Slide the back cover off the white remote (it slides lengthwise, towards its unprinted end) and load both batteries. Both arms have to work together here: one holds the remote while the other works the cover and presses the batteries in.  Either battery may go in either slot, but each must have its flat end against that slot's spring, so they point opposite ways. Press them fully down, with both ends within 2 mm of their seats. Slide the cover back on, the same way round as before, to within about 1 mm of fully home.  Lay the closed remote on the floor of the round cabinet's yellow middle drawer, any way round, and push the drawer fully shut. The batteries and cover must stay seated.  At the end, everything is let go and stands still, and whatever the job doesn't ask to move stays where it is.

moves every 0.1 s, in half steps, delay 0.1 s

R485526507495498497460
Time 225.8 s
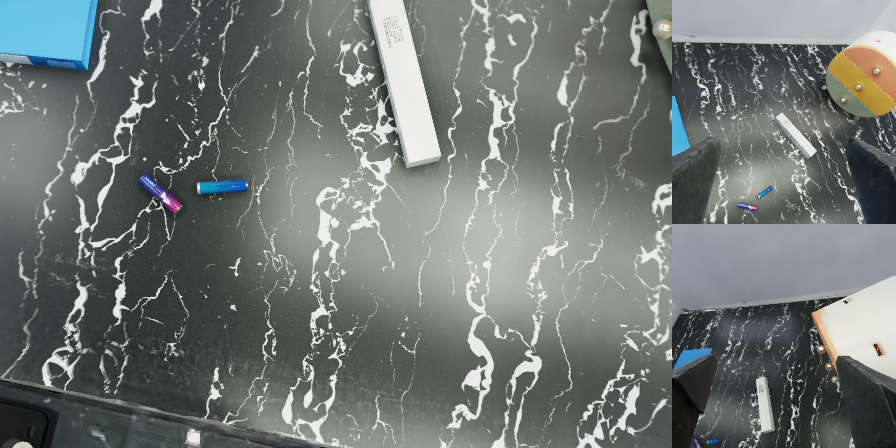C582 R571586285495508600593537502091 L452594291557514581580465451092

R468550513490494492460
R457572520485494489467
R468552513489496488495
R477548516491500486500
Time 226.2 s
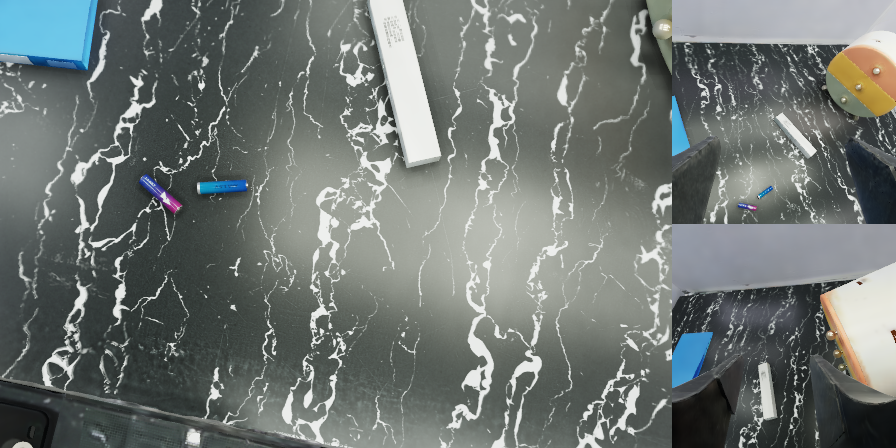C582 R564596287489516598593536505050 L452594291557514581580465451092

R477550517493502485500
R466570524488498484500
R474554520491498486500
R481546525495500485500
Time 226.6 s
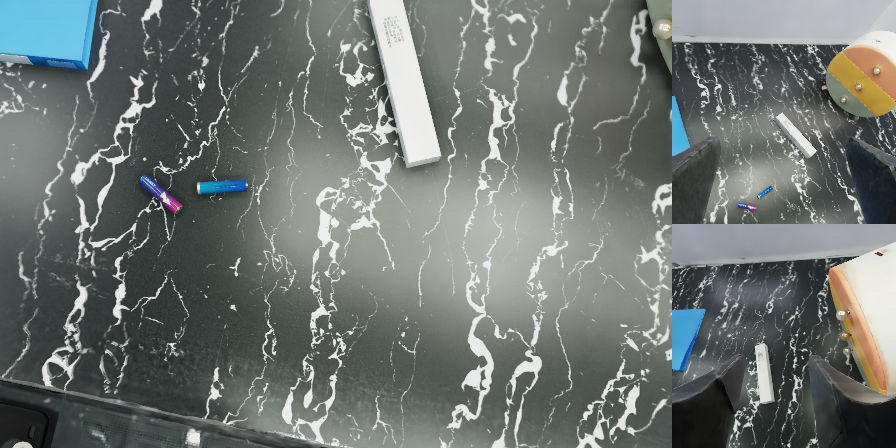C582 R558607289486525596595532506049 L452594291557514581580465451092

R479542525496502484500
R465556526494498483500
R473544525495498487500
R477544526497500486500
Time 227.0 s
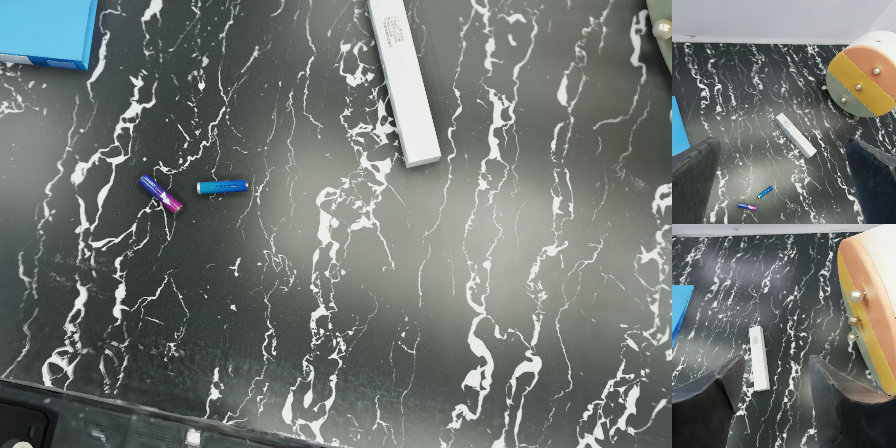C582 R552617291484533593596527507049 L452594291557514581580465451092

R475542526497500486500
R462552529496496484500
R471540525497498486500
R473542527497498486500
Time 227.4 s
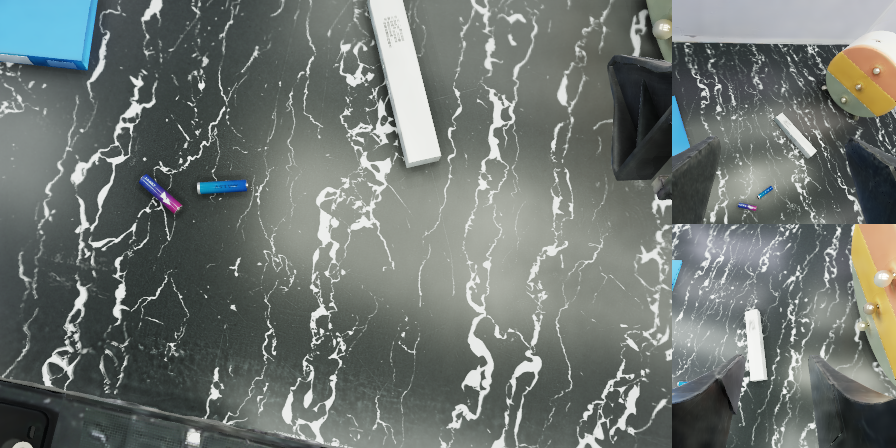C582 R547625293483539590597523508049 L452594291557514581580465451092

R473542527499500486500
R462552531497496486500
R469544526497498488500
R471544527497498488500
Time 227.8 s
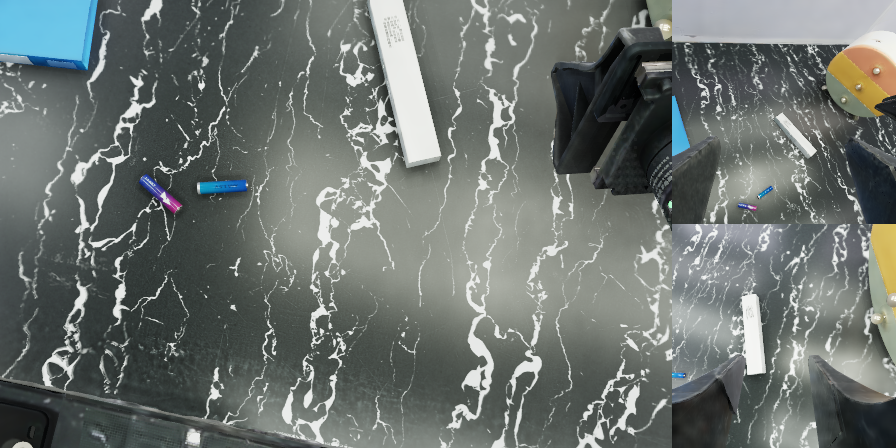C582 R542634295482547587598518510049 L452594291557514581580465451092

R470542529497498488500
R460552532497496486500
R469544527497496488500
R469544526497496488500
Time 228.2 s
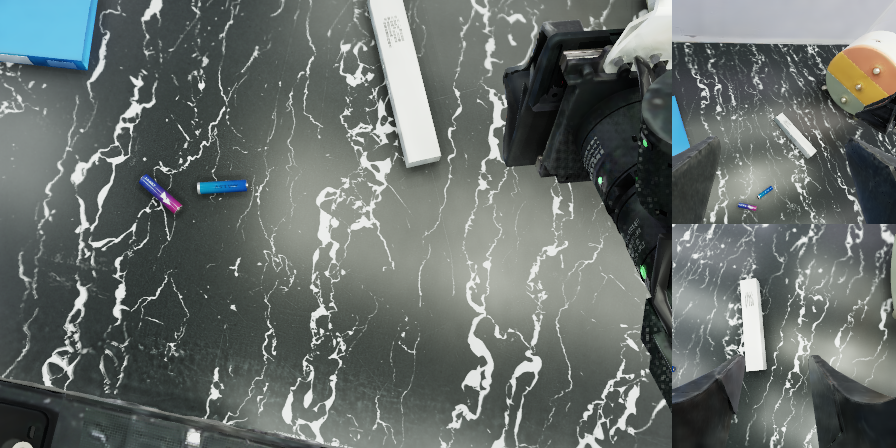C582 R536644298482554582598514512049 L452594291557514581580465451092

R467542528497496488500
R458552532497496486500
R465540528497496488500
R464532531500496490500
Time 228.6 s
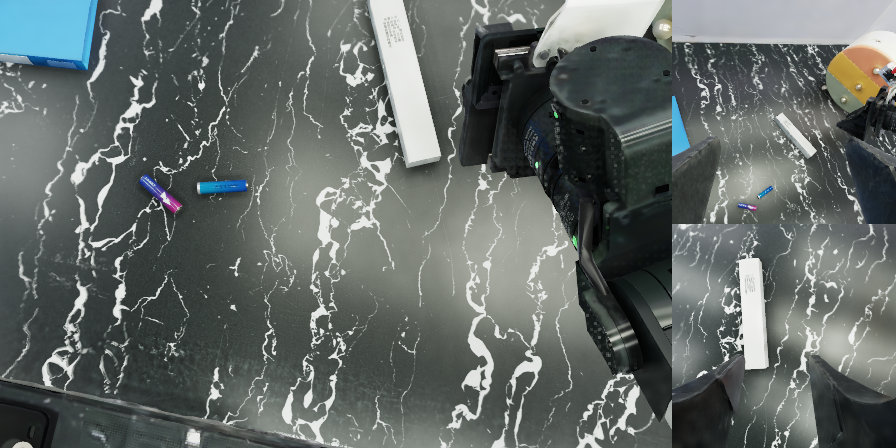C582 R530658299482563575598509516049 L452594291557514581580465451092

R461522537502496491500
R454526543502494491500
R458518540505496493500
R465512537505496493500
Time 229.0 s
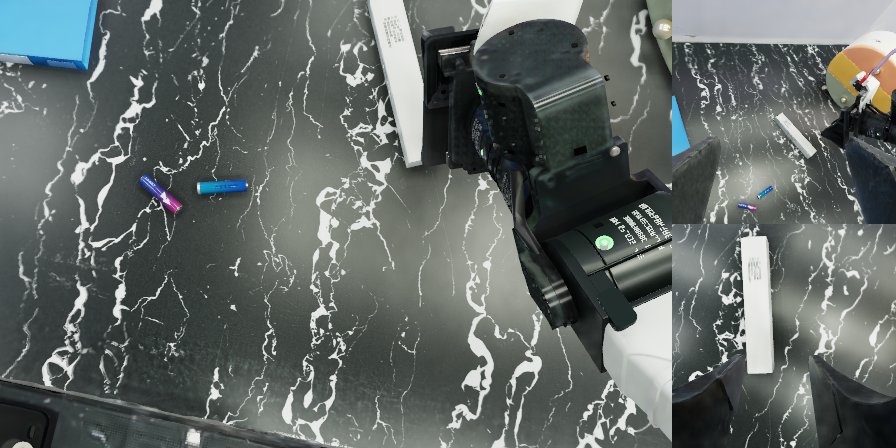C582 R524668301483569570598505519049 L452594291557514581580465451092

R469502536507498494500
R468496540509498494500
R471498535507498494500
R476496530507498496500
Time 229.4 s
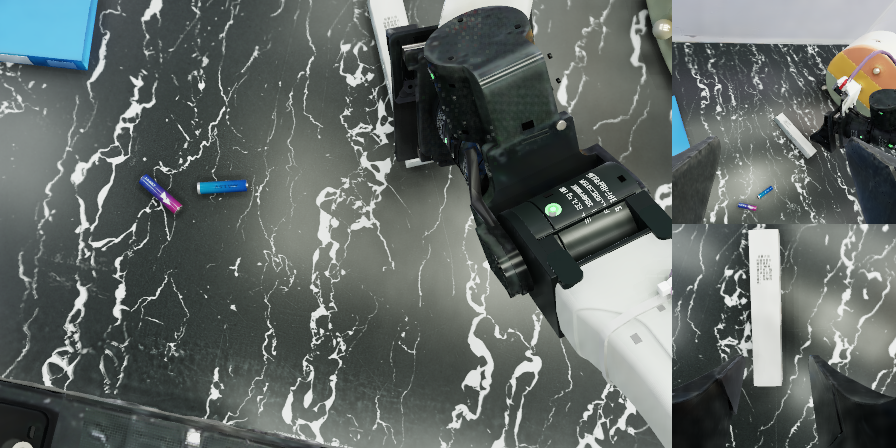C582 R521673303484572567598503520049 L452594291557514581580465451092

R480490529509498496500
R482488529509498496500
R480486529510498498500
R480488529510498498500
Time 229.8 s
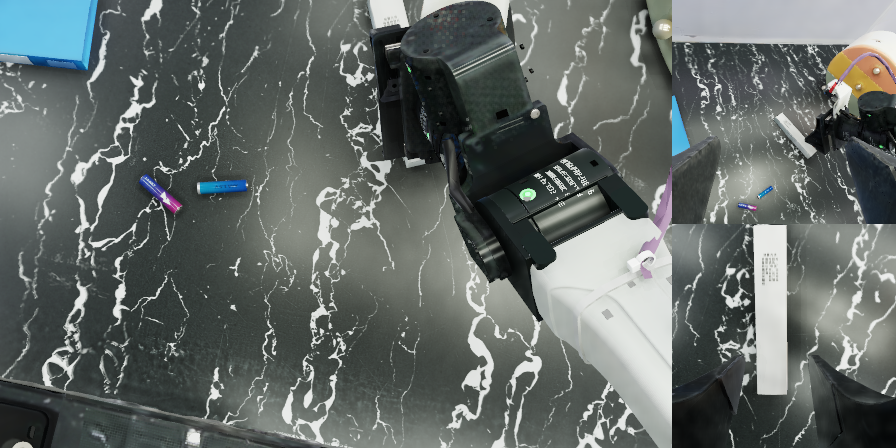C582 R519676303484573566598502521049 L452594291557514581580465451092

R481488527508500498500
R483484526510500498500
R485478526510500498500
R489476523510500500500
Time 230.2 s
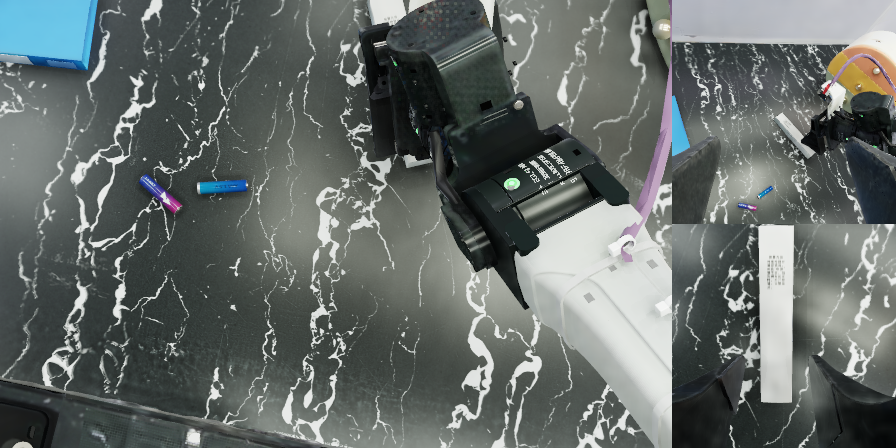C582 R518677304484574565598502522049 L452594291557514581580465451092

R491474523510500500500
R493476522510500500500
R493478522510500500500
R492480520510500498500
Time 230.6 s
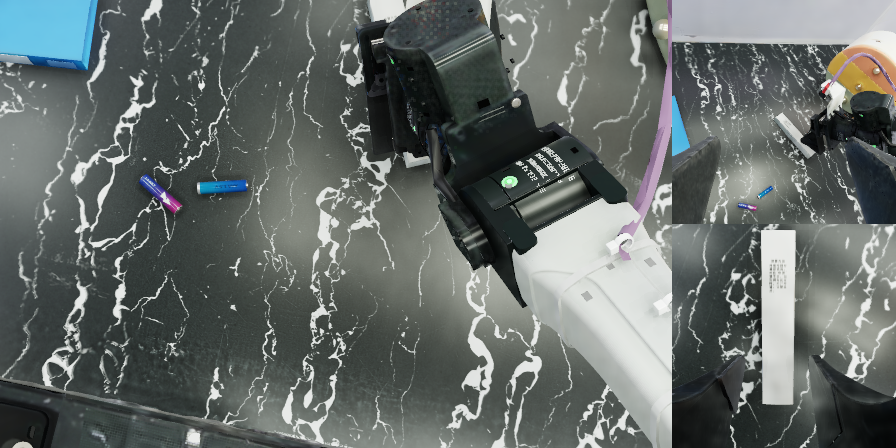C582 R517676305484573566597501522049 L452594291557514581580465451092

R495486513508500498500
R497494507
hold
hold
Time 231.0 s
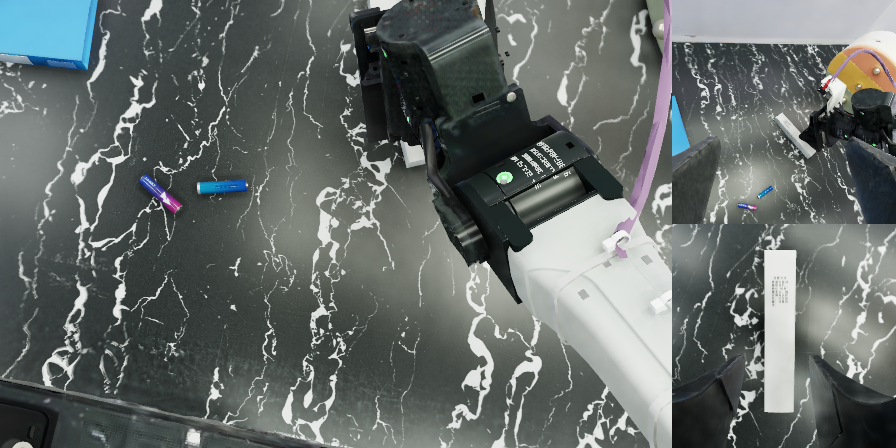C582 R517674307484571568597500522049 L452594291557514581580465451092

hold
hold
hold
R505518485
R506532472
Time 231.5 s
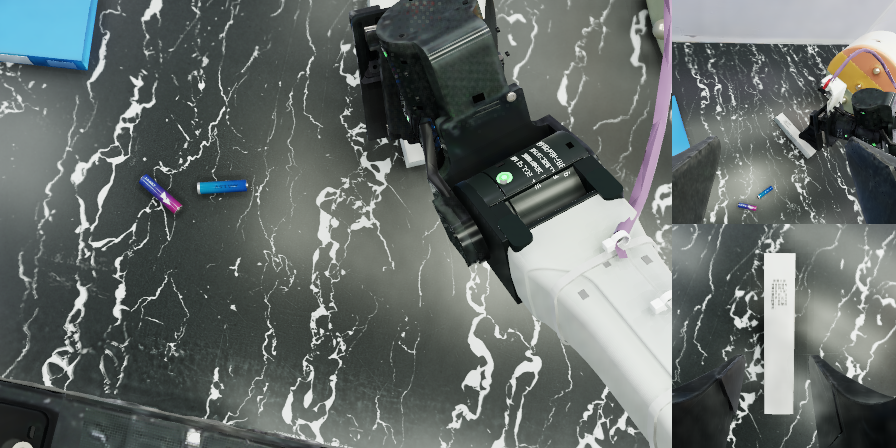C582 R517674307484571569597500522049 L452594291557514581580465451092

R510548461
R511554450
R507526468
R504514481503502505500
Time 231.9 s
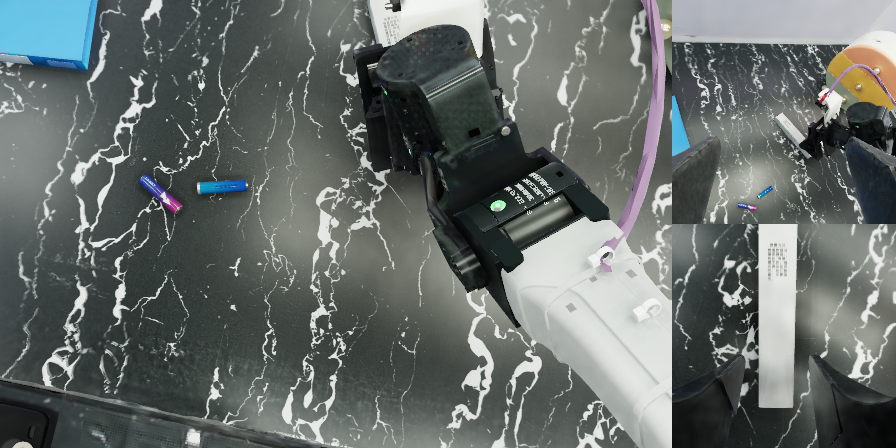C582 R518683302486573566597498523049 L452594291557514581580465451092

R500506492506504507500
R501504494506504507500
R502514491503504505500
R500516492501504504500
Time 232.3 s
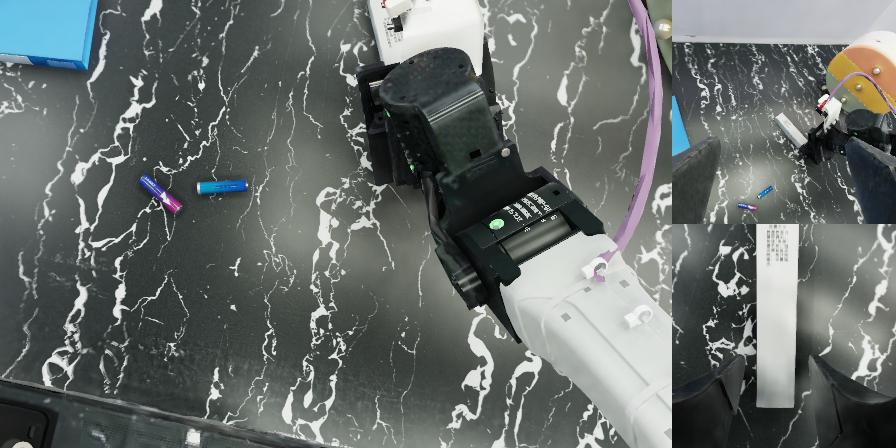C582 R518685301485572568597498523049 L452594291557514581580465451092

R500520492
R502520489
R504528489
R505534487
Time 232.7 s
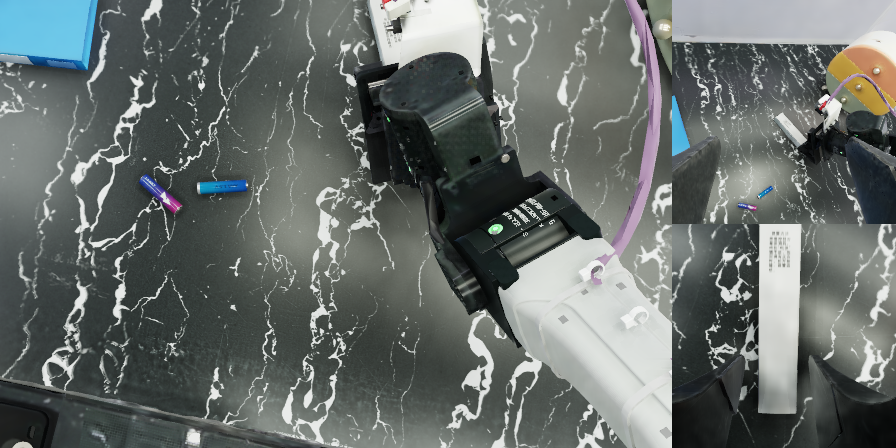C582 R518686302484570569597499523049 L452594291557514581580465451092

R505536487
R505538487
R505530487
R503522487
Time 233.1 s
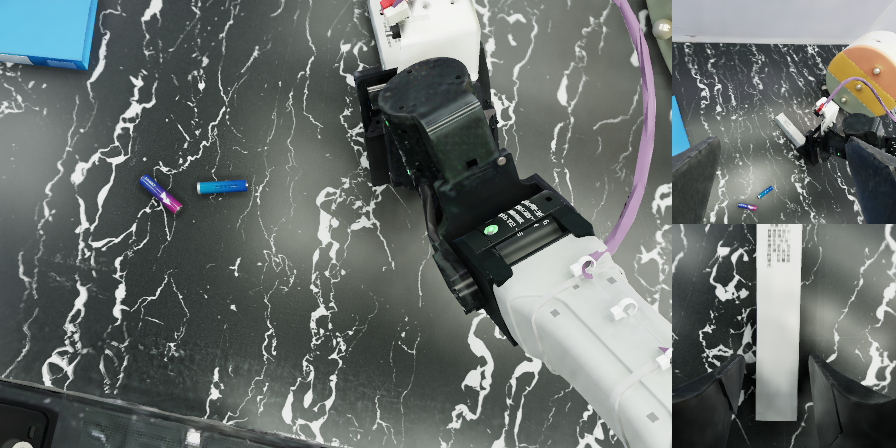C582 R518689301484571569597499523049 L452594291557514581580465451092

R505516487
R503514487
R505516487
R505516487
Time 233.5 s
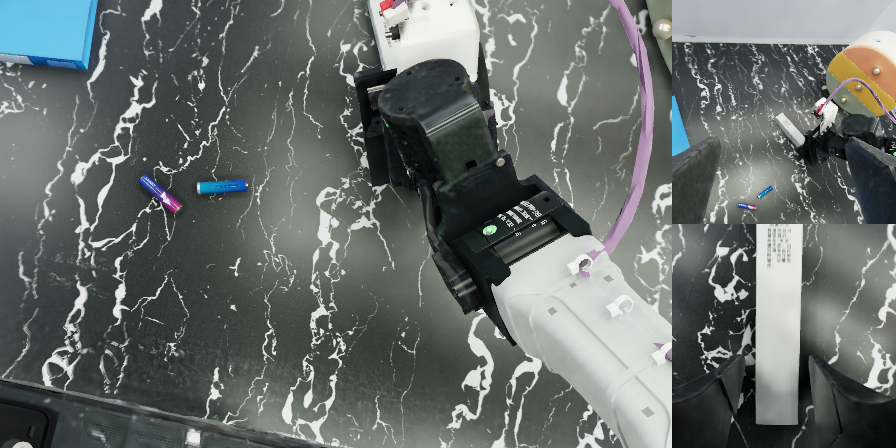C582 R518689302484570569597499523049 L452594291557514581580465451092

R505514487
R502510491
R503508493
R503508493
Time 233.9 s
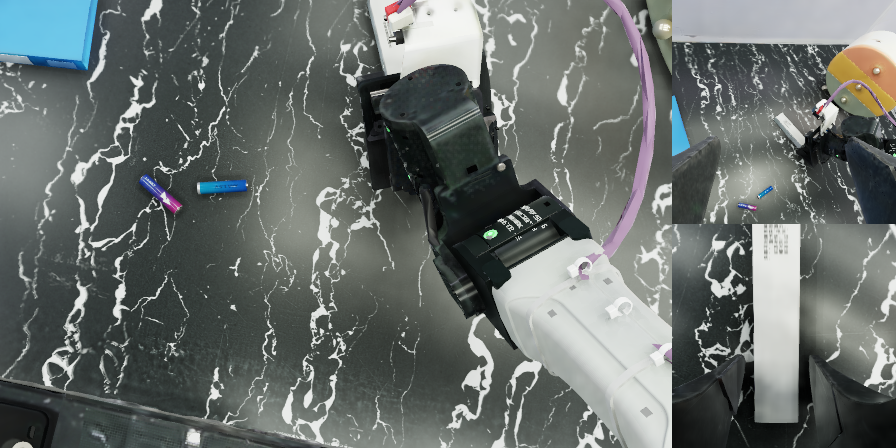C582 R518690301485571569598500522049 L452594291557514581580465451092

R503508493
R503508493
R503508493
R503506493
R503506493
R503506493
R503506493
R503506493
R503506493
R503506493
R501504496498498500460 L506526509486492501460
R502500500498498500460 L512554516471486500460
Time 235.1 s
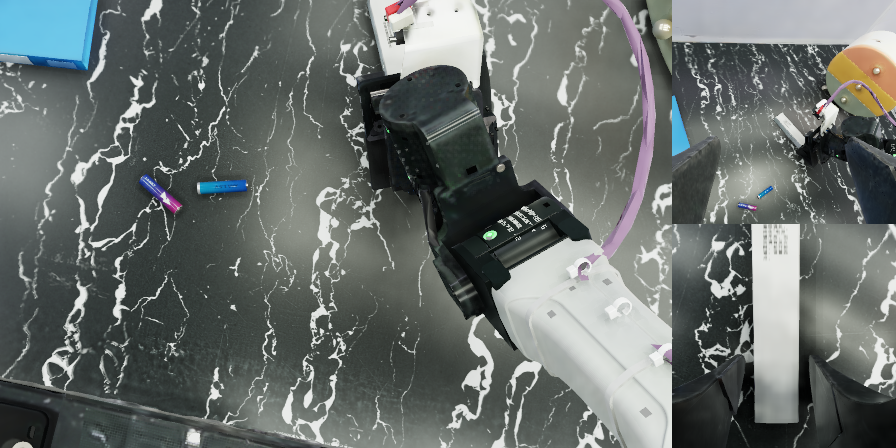C582 R518690301485570570598500521039 L452594291556514582580465451081

R500500498498498498462 L516578523459478501464
R502502498498498498473 L511594532449472501491
R492486494498492498473 L506602536447466502495
R486470491498484498473 L504604534445464502500
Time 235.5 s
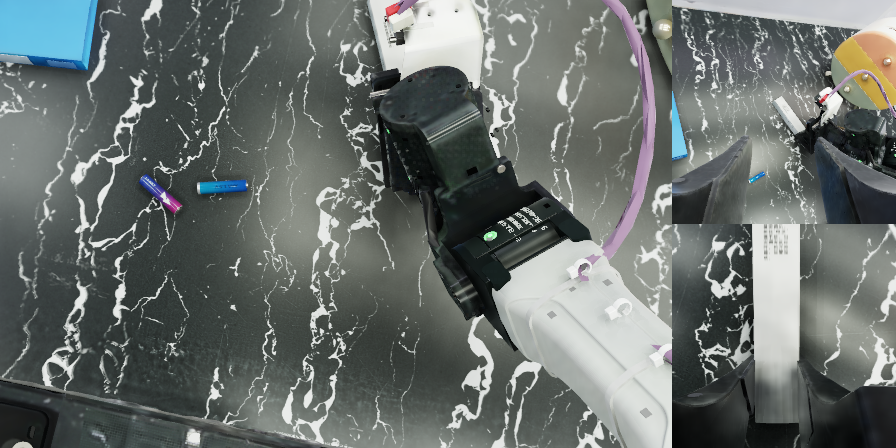C582 R518690301485570570598500522028 L456603293552528581582458461046

R460470487498468498490 L505602530447464502500
R437468484500454498490 L506600527449466501500
R413468485502442500490 L506596525449466501500
R396466487504434501490 L507594523451466501500
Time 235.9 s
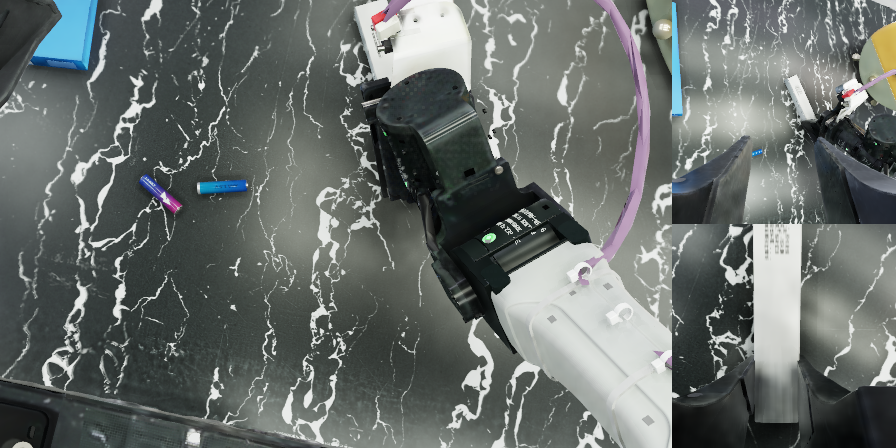C582 R515690298479573566595500531028 L459617298541550577587453485046

R390466494507432503490 L509592521451468501500
R390464502509432504490 L508584519453468500500
R399470509511438504490 L509578521453468500500
R410476508512444506490 L511574520455468500500
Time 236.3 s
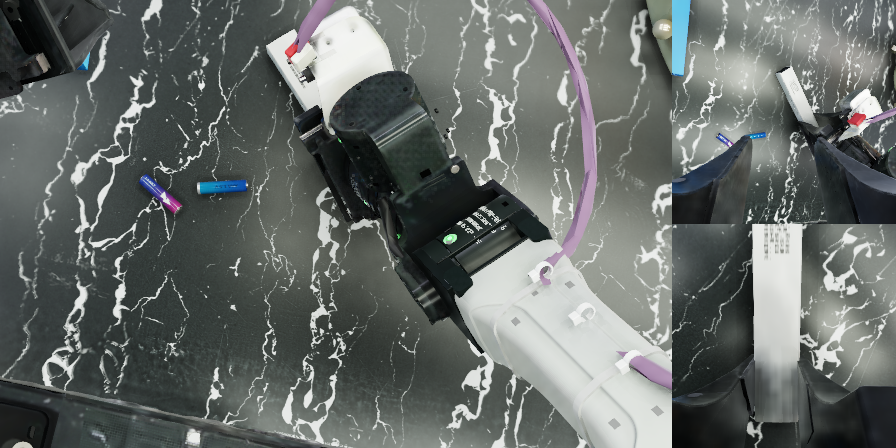C582 R503690294462575554583501556028 L461634302529570565589455509046

R435488513512458506490 L513570522455468500500
R454500515512470506490 L513570520457468500500
R467500516509480504490 L513570520455468502500
R473500514507486505490 L514572517455468500500
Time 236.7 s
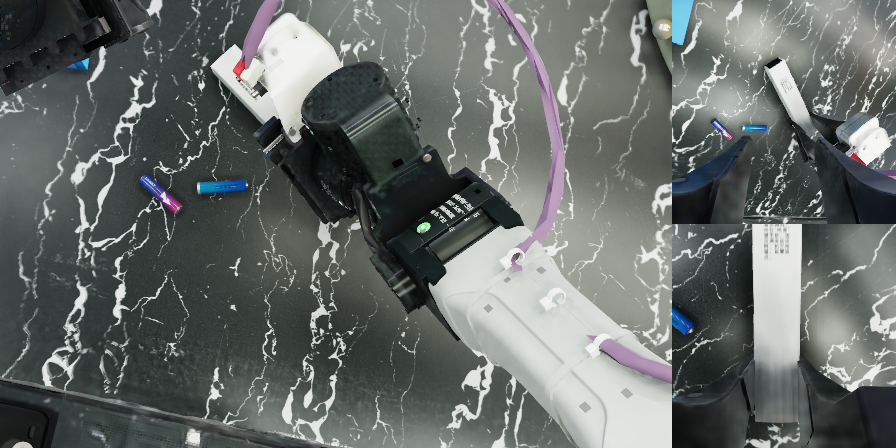C582 R495690294452573548571501570028 L465649306519586547587463533046

R478500513507488503490 L514572515453468500500
R482500510505490503490 L514572515452468498500
R482500510505492503490 L513572513451468499500
R482500510505492503490 L513572513451470499500
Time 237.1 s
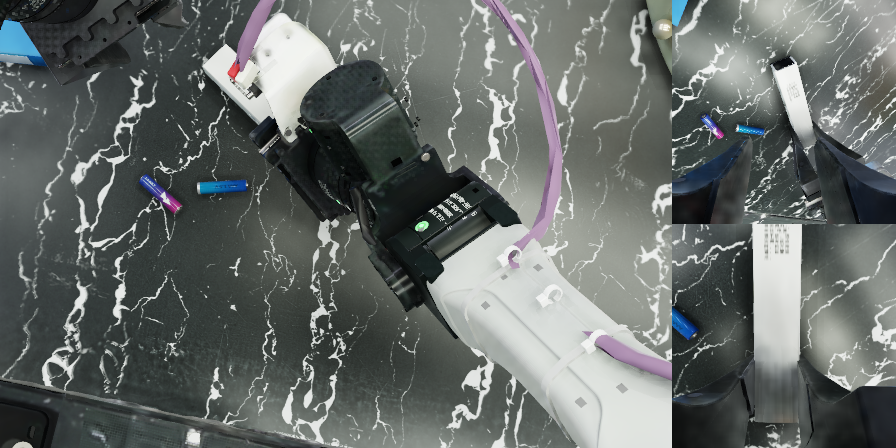C582 R495690294451572548570500571028 L467660309513594531583472549046

R484500510505492503490 L512566509453472500500
R484500510504492501490 L509558504457474500500
R484500510504494501490 L506546501463476500500
R484500510502494502490 L501524494473482500500
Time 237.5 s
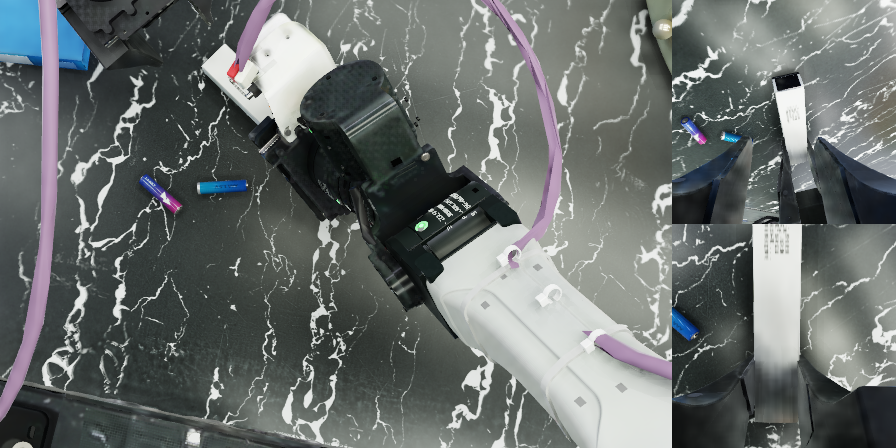C582 R495690294450572548570500572028 L470672313510599513576484563046

R484500510502494502490 L499516494476484501500
R484500510504494501490 L499514494478486501500
R484500510504494501490 L497516497478486501500
R484500510502494502490 L494520493478488501500
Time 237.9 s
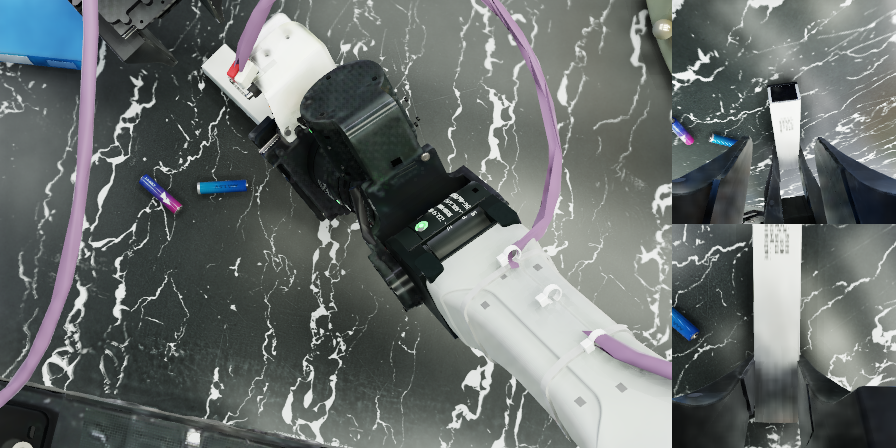C582 R495690294450572548570500572028 L472676315510599505572489568046

R484500510502494502490 L493516489478488503500
R484500510502494502490 L496512493480490502500
R484500510502494502490 L496510493482490502500
R484500510504494501490 L494512491482490502500
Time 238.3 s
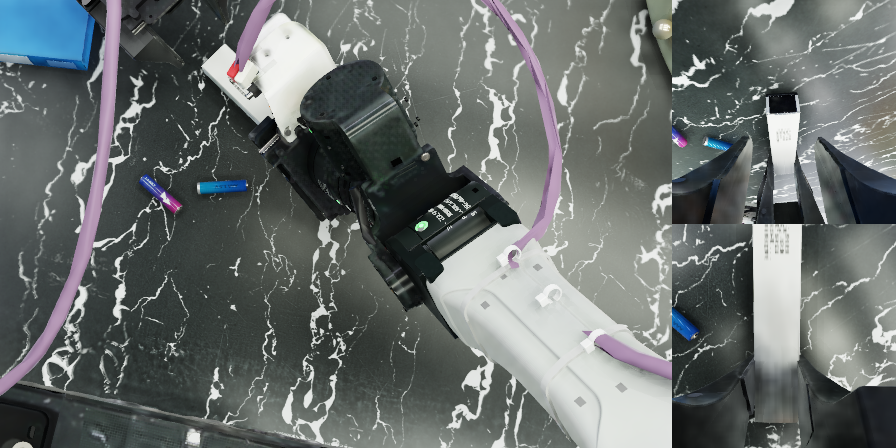C582 R495690294450572548570500572028 L472679315510600500570493571046

R484500510504494501490 L491508488484492502500
R484500510502494502490 L491502490486492503500
R484500510502494502490 L491496490488494503500
R484500510502494502490 L491494490490494502500
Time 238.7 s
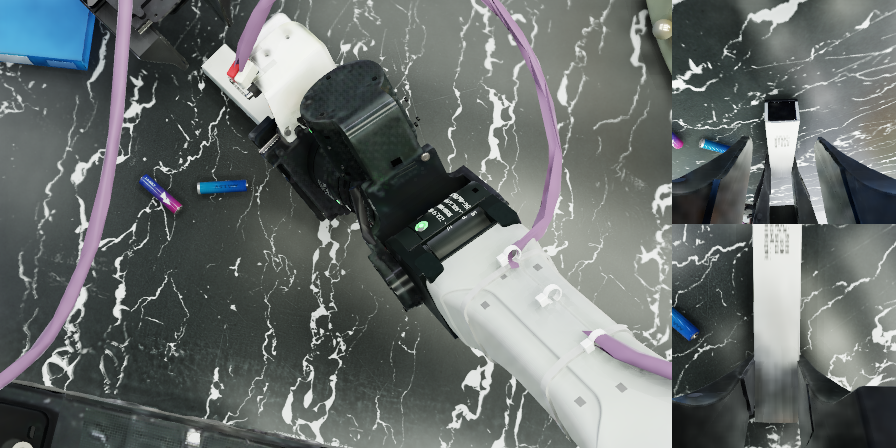C582 R495690294450572548570500572028 L473681316510599497569496573046

R484500510504494501490 L491496488490496502500
R484500510504494501490 L489498486490496502500
R484500510502494502490 L490498490490496502500
R484500510502494502490 L492498494494496501500
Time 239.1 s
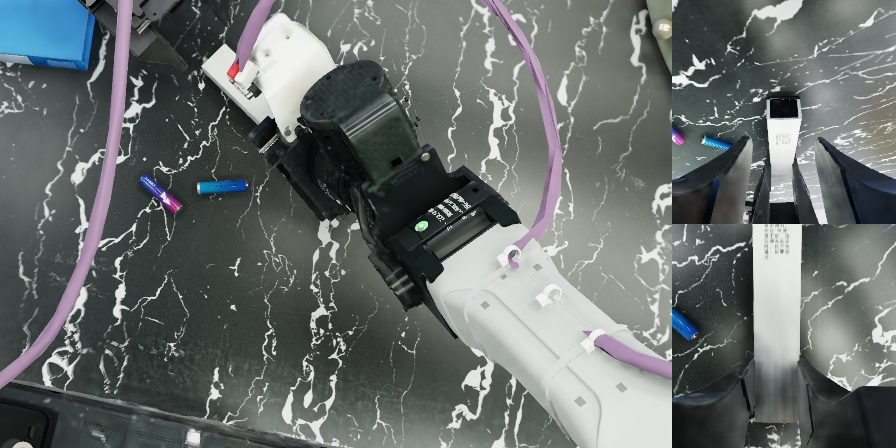C582 R495690294450572548570500572028 L472681315510599495568497573046

R484500510504494501490 L497498497
R484500510502494502490
R484500510502494502490
R484500510502494502490
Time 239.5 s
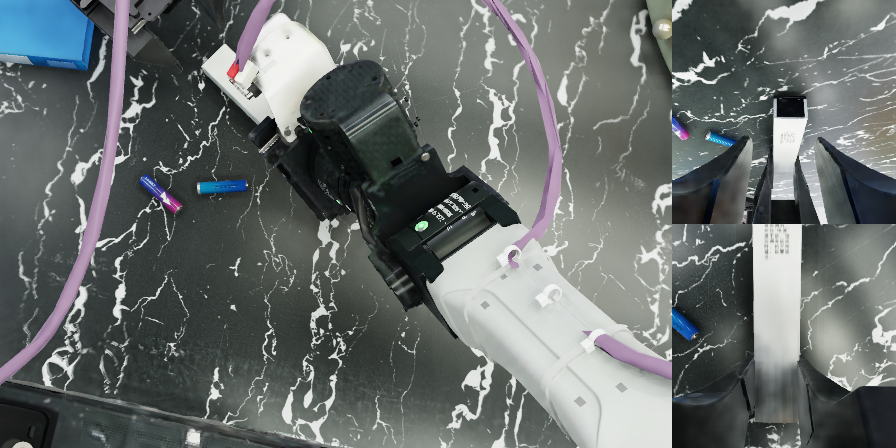C582 R495690294450572548570500572028 L471680314509599492567500574046

R484500510504494501490
R484500510502494502515 L519508492500506500506
R484500510502494502515 L537514481500510500506
R486480511502496502514 L539526483500510500500
R492464512504500501500 L534534486502508500500
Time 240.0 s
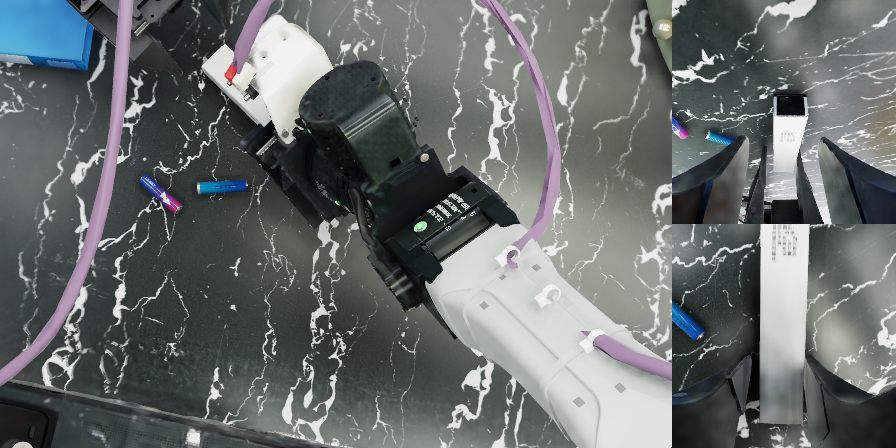C582 R494690293449572547569502572041 L473681313509599492568500574051

R495462513 L521532495
R495454515 L508538500
R495446515506502501500 L502542502
R495444515507502503500 L502540502
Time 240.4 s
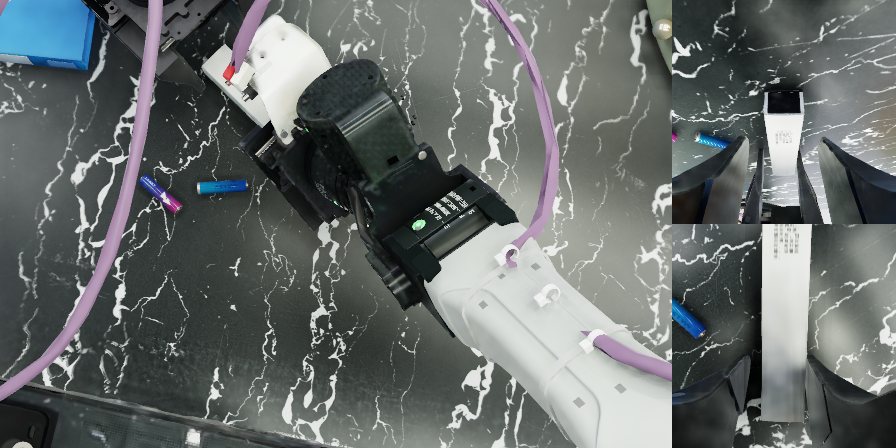C582 R494690293450573546569502573042 L476684312509599492570499571051

R494446518509502504500 L502540502
R490446521512502506500 L502536502
R487446525512502506500 L502534502
R487446525513502505500 L502534500
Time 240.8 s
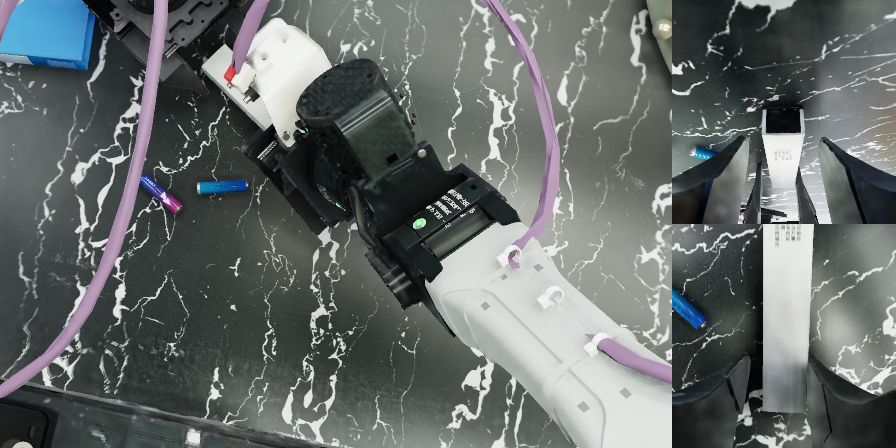C582 R495690292451575544569502572042 L477687312509599492570499572051

R487452525514502507500 L502528500
R486458528514502507500 L502522498
R483462526514502509500 L502518498
R483468526512500508500 L500516498
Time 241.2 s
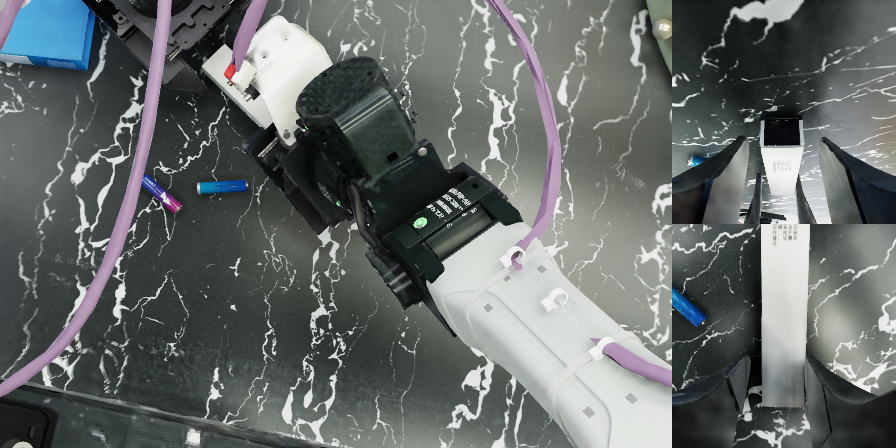C582 R495689292452576544570502572042 L477689312509599492570499572051

R483468524512500508500 L500514498
R483468524512500508500 L500510500
R483468524512500508500 L500504500
R483468524512500508500
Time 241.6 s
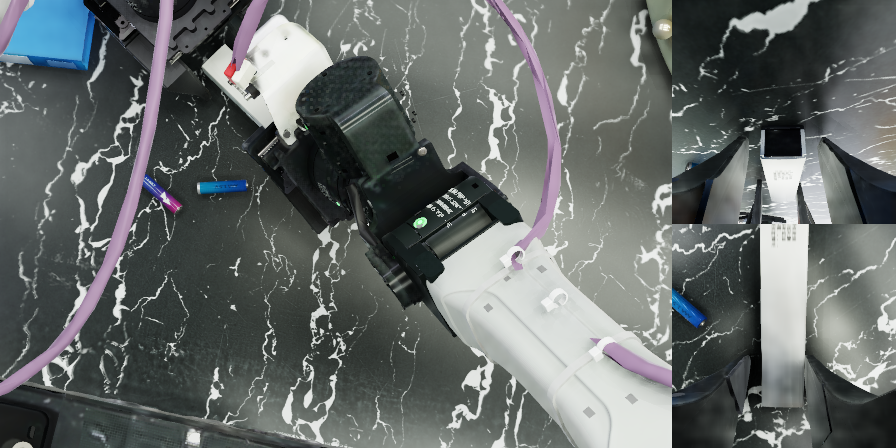C582 R495689292452575545570502572042 L477691312509599492570499572051

R484470522512500508500
R488476519510500506500
R492484512507500505500
R495488507505500503500
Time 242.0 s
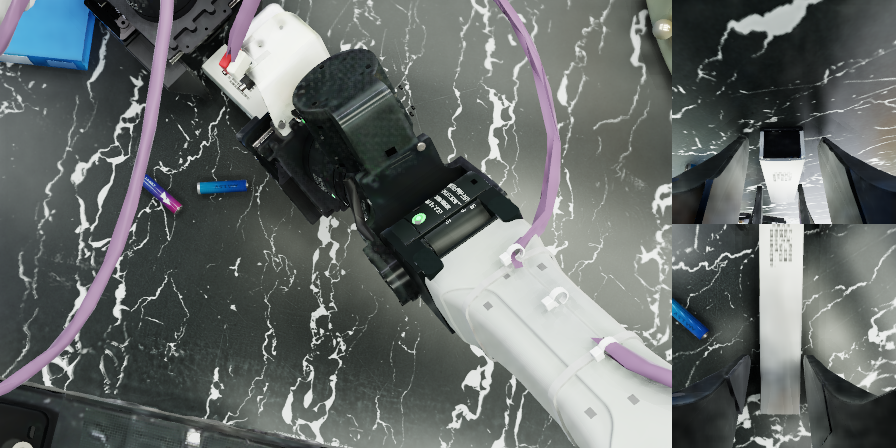C582 R494686294450573547570501572042 L477691312509599493570499572051

R497492505
R498494502
hold
hold
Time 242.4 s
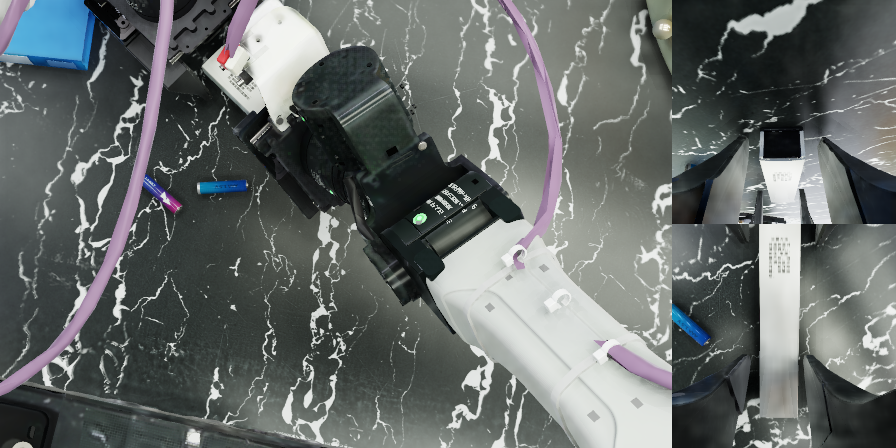C582 R493685295450571549570501572042 L477691312509599493570499572051

hold
L500502498498500500468
L500504498498500500468
L495510497499500504477
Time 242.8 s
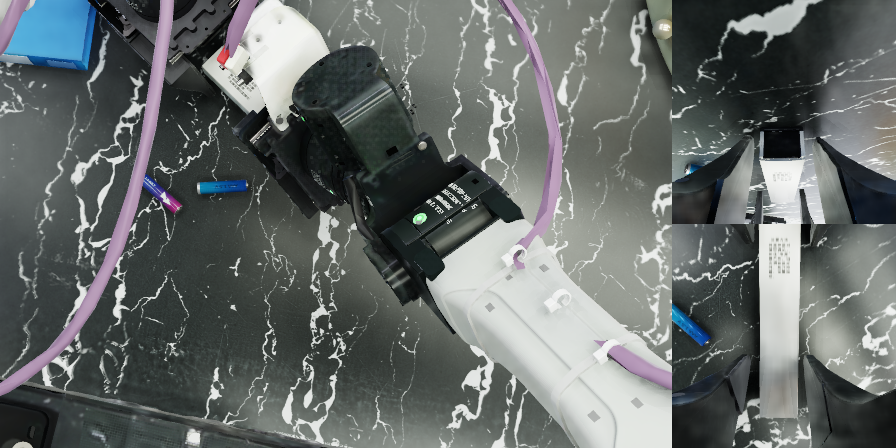C582 R493685295450571549570501572042 L477691312509599493570499572028

L493516495499500504492
L491518496497500507492
L487524495498500509492
R502502498 L485528495498500509490
L482534494496500511490
L480534494496500511490
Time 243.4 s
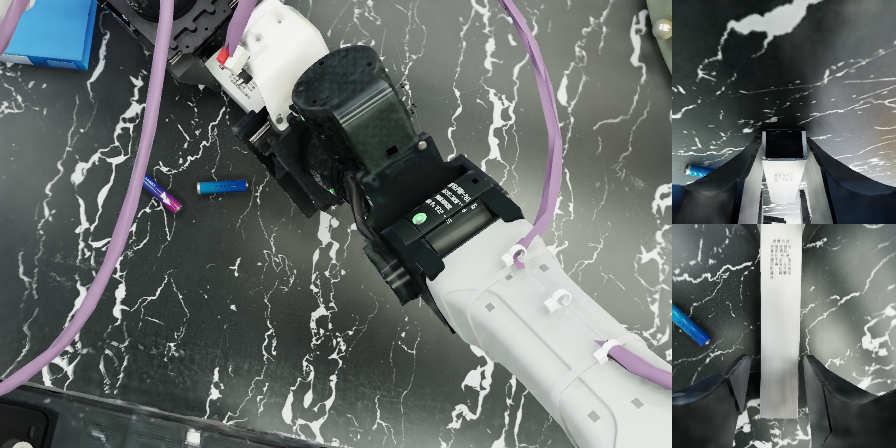C582 R493685295450571549570501572042 L477691312509599493570499572028

L482534494496500511490
L482534494496500511490
L482534494496500511490
R502502498 L482534492496500511490
L482534494496500511490
L482534492496500511490
L482534492496500511490
R502502498 L482534492496502511490
L482534492496502511490
L482534492496500511490
R502496500 L482534492496500511490
R504490501 L482534492496500511490
R503494503 L482534492496500511490
R501500504 L482534492496502511490
R501504506 L482534492496502511490
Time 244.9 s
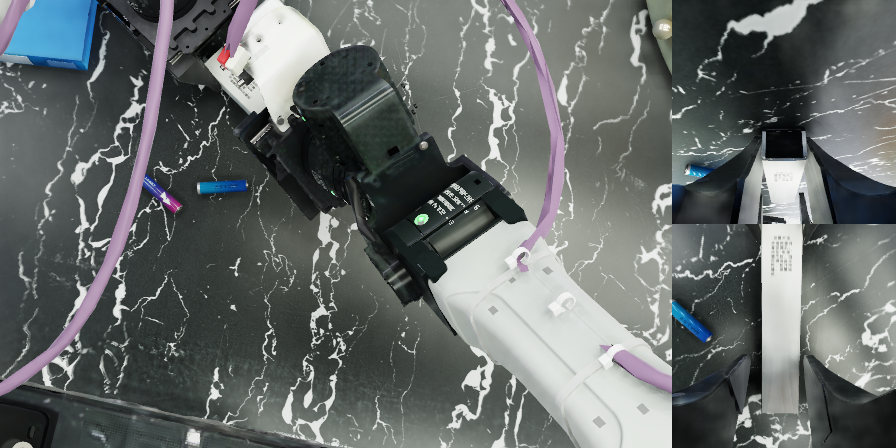C582 R493684295450572548570501572042 L477691312509599493570499572028

R501506504 L482534492496500511490
R501506504 L484534491496500511490
R501506504 L482534492496500511490
R501506504 L482534492496500511490
R501506504 L482534494496500511490
R501506504 L482534492496500511490
R501506504 L482534492496500511490
R500506502 L482534492496500511490
R498506502 L482534492496502511490
R498506502 L482534492496502511490
R498506502 L482534492496500511490
R500506500 L482534494496500511490
R500506500 L482534492496500511490
R500508498 L484534491496502511490
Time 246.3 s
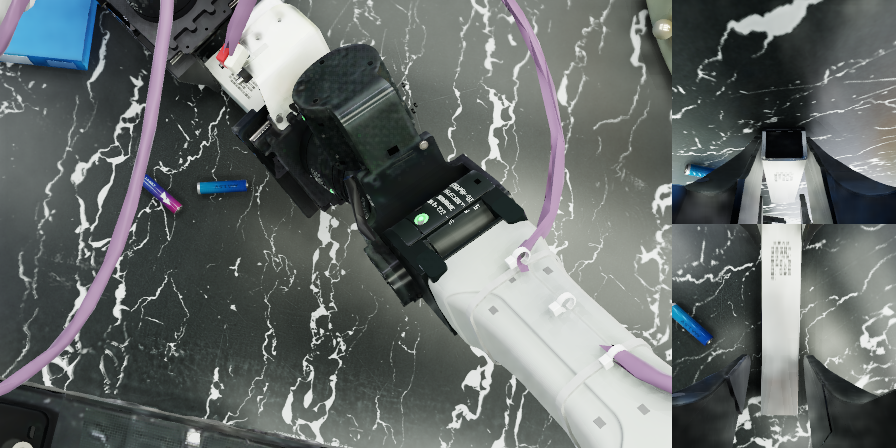C582 R493684295449571549570500572042 L477691312509599493570499572028

R502508498 L482534492496502511490
R502506498 L482534492496500511490
R502504500 L482534494496500511490
L482534494496500511490
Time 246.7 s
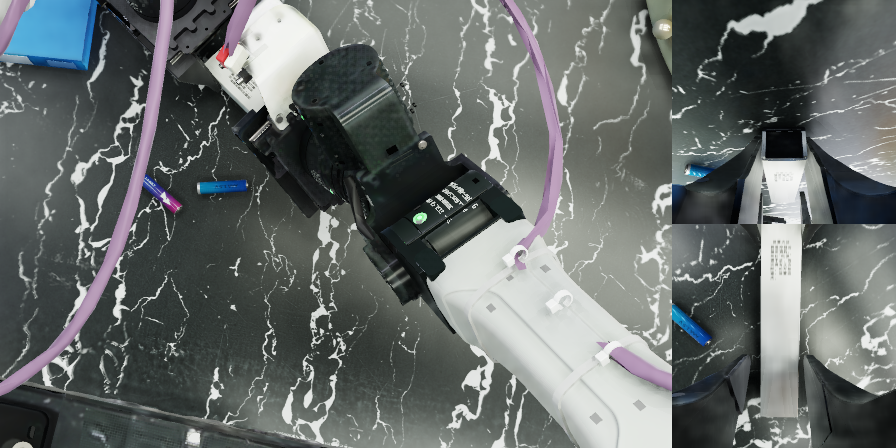C582 R493685295450571549570501572042 L477691312509599493570499572028

L482534492496502511490
R500500498500500500460 L482534492496500511490
R500500500500500500460 L482534492496500511490
R502500498500500500471 L484534491496500511490
R502500498500500500474 L482534492496500511490
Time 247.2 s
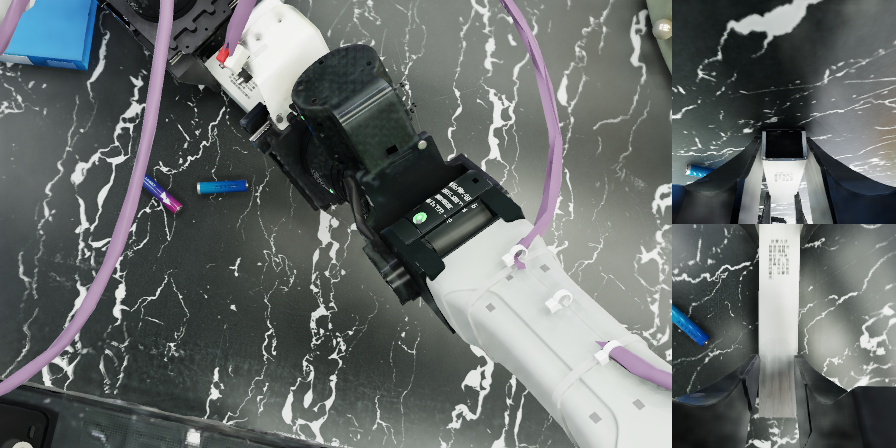C582 R493685295450571549570500571027 L477691312509599493570499572028

R500500498500500500474 L482534494496500511490
R500500498500500500474 L482534494496500511490
L482534494496500511490
L484534491496500511490
L482534494496500511490
L482534494496500511490
L482534494496500511490
L484534493496500511490
L484534491496500511490
L482534492496500511490
L478542493497500515506
L472550492496500517500
R508508492495500497490 L467550499499500521500
R515514484492500494490 L461548507503498522500
